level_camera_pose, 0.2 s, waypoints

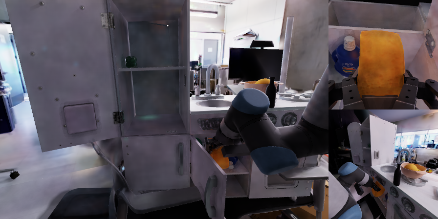R 191 308 574, -6 78 63, -100 0 -10, 53. Camera 152, -1 24 97, 100 4 0
R548577393494578563400500490053

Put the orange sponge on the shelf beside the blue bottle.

R546582399494567574400500492053
